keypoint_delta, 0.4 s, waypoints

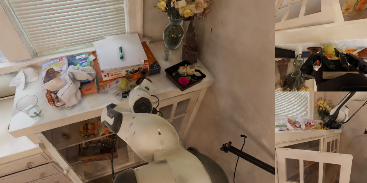R -24 729 623, -11 63 77, -99 0 -14, 54. Camera 754, -1 76 65, 100 1 0

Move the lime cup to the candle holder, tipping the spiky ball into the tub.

R500499498514504501487503497
